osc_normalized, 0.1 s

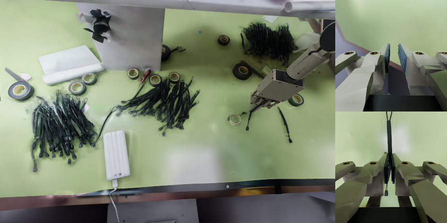R 566 -380 60, -2 -4 -100, -35 -94 4, 4. L 504 501 132, -23 52 -82, 3 -84 -54, 14. Base. Head -8 65. Camera 344 -4 566, 40 -11 -91, -7 -99 8

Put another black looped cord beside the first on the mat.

[-0.048, -0.158, -0.027, 0.013, 0.003, 0.125, 0.97, 0.000, 0.000, 0.000, 0.000, 0.000, 0.000, 0.66, 0.000, 0.000, 0.000, 0.000, 0.000]
